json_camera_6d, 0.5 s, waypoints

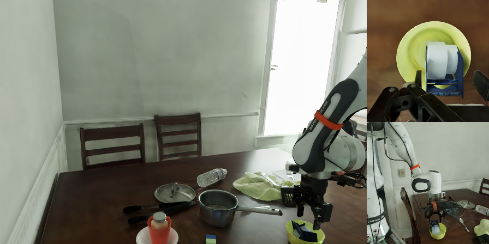R 413 330 803, -3 98 21, 24 21 -95, 71. Camera 578, 3 -98 -22
{"arm": {"position": [0.413, 0.330, 0.803], "rotation": [0.970, -0.025, 0.243, 0.243, 0.213, -0.946], "gripper": 0.071}}

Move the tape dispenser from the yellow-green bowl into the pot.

{"arm": {"position": [0.411, 0.362, 0.810], "rotation": [0.970, -0.018, 0.241, 0.239, 0.218, -0.946], "gripper": 0.072}}
